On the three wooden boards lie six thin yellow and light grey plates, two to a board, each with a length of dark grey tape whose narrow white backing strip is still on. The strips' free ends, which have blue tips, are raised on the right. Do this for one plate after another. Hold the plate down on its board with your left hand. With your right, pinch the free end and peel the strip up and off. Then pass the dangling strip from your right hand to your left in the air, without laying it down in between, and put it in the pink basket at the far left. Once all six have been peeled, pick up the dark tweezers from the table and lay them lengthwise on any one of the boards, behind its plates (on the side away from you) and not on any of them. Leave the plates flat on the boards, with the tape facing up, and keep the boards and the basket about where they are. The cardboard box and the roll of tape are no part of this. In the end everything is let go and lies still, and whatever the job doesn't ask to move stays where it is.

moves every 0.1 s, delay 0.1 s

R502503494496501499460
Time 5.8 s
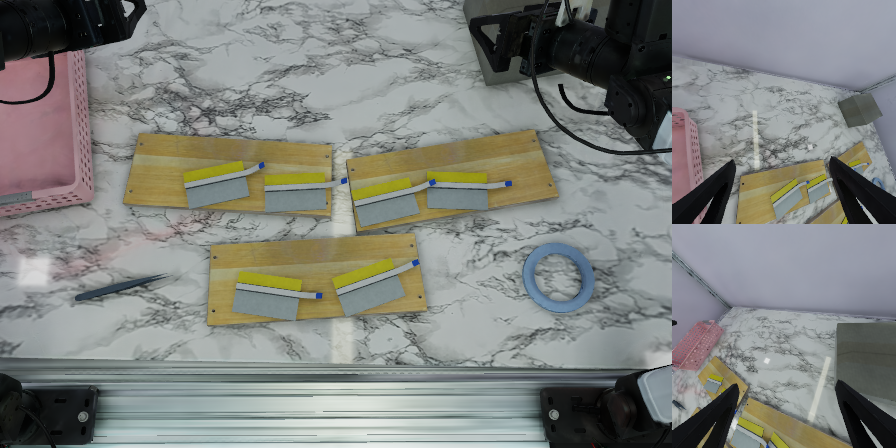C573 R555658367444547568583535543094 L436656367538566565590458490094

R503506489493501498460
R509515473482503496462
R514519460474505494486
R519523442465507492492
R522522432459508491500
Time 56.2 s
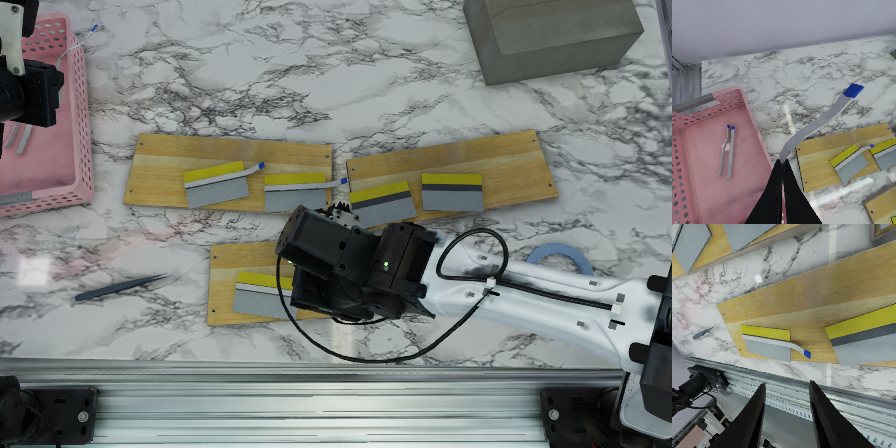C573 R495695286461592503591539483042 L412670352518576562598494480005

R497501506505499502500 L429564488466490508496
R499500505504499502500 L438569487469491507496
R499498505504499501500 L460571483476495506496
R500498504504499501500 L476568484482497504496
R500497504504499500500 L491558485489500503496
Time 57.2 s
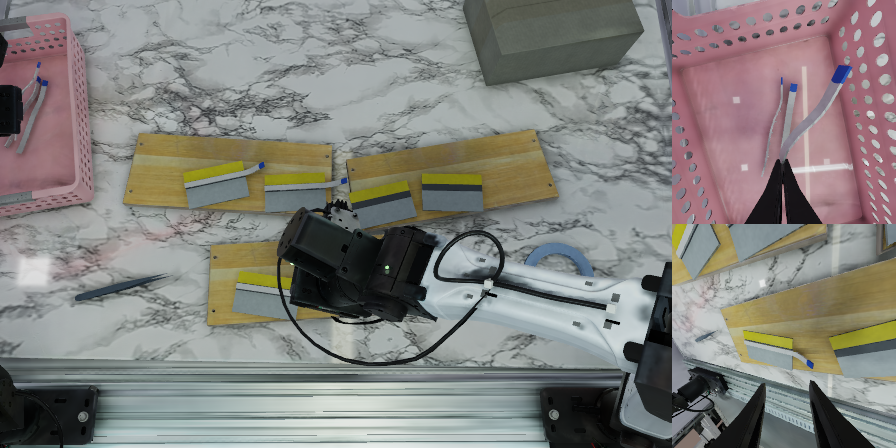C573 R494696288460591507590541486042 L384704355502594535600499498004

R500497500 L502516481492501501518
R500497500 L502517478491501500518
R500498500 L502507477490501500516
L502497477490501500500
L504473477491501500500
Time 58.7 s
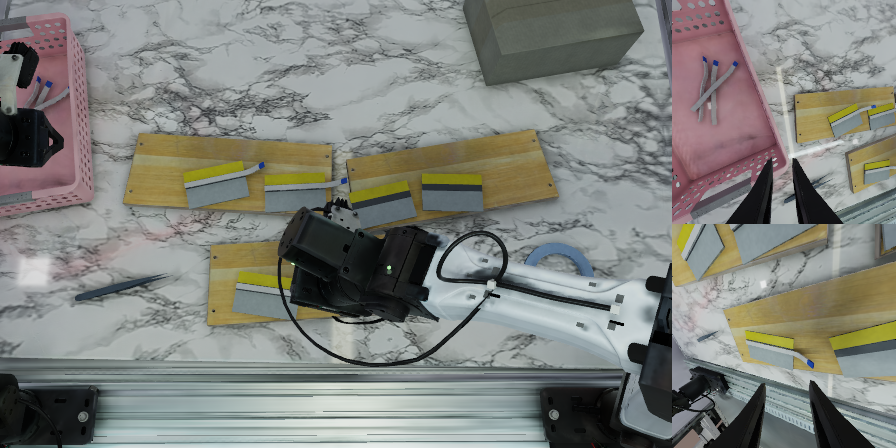C573 R494695288459591508590542486042 L415680332523591534597480486021

L582498442500502477479
R500502499 L581499444500502477489
R500505499499500499500 L579500445499501477500
R501510499498500498500 L577502447499501478500
R502515499498500496500 L576503449499500478500
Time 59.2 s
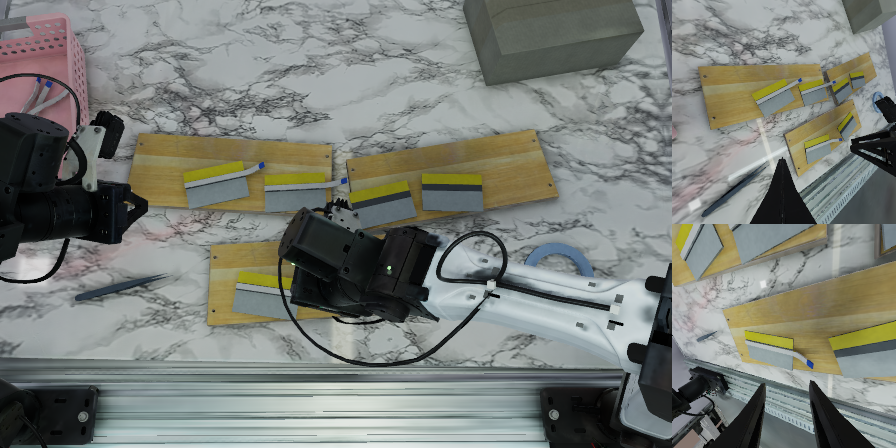C573 R494695288459591508590542486042 L447680309549581533587458474000

R503522498497500495500 L572510454500498480500
R504529497497500493500 L568516458500497480500
R505532497496500492500 L554526470501495483500
R505532497496500492500 L544534480501494485500
R504525498497500493500 L526537494501493489500
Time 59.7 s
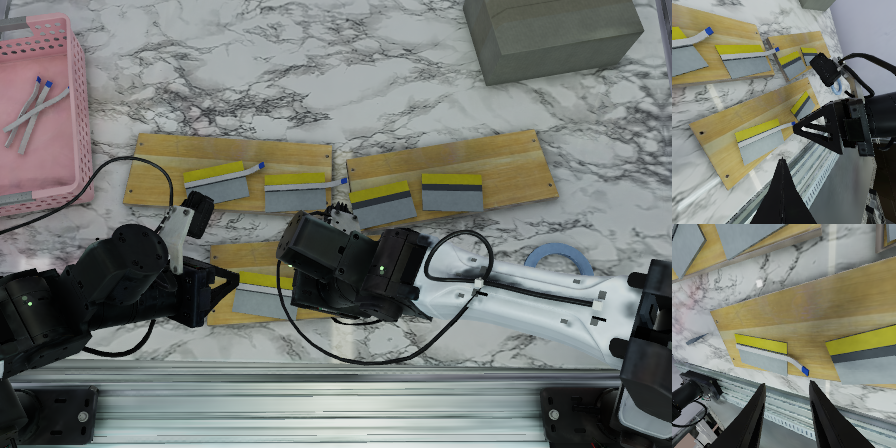C573 R495700288462592507591538486042 L474687288567569527573441466000

R503520498497500495500 L515535502502493491500
R502515498498500496500 L507524506503494493500
R502512499498500497500 L505517504503496494500
R502511498498500497500 L503508503503497495500
R502511499498500497500 L501505501502498497500
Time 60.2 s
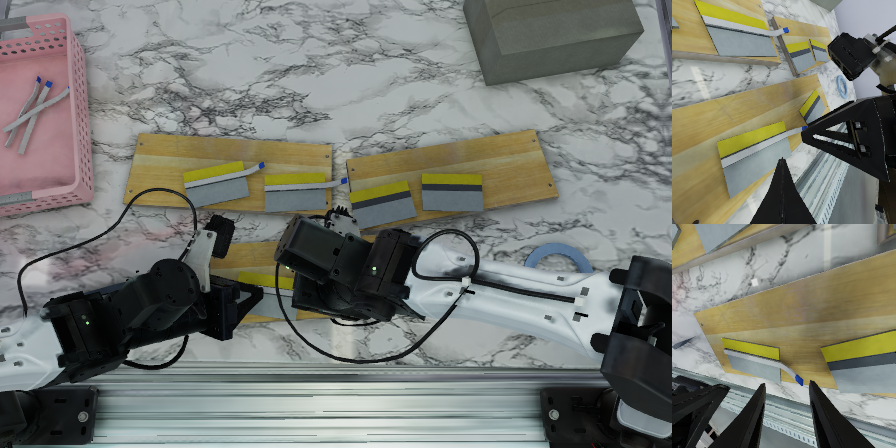C573 R495703287465593506592536485042 L479700288570564531571436470000

R502511498498500497500 L498504499
R502511498498500497500 L496505497
R501510498498500497500 L495508496
R501507499 L494509496
R500502499 L494509496
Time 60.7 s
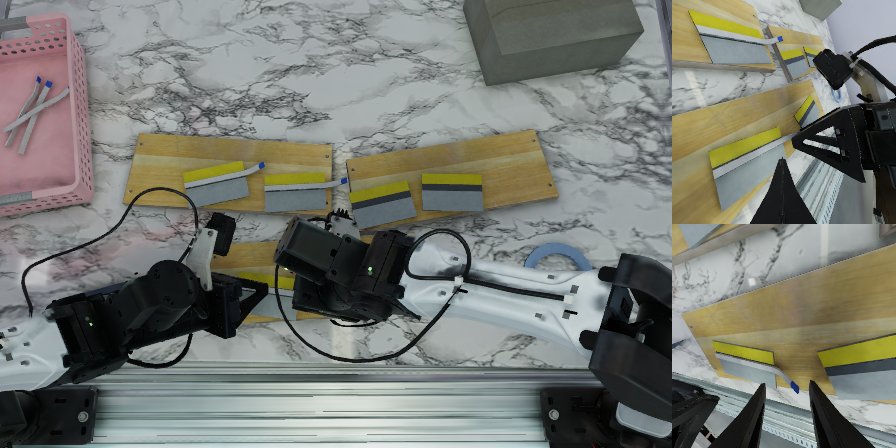C573 R496706287467594504593533485042 L481699288572561533569434470000

R499498500 L496506498
R499497500 L498503499
R499497500
R499497501
R499497500
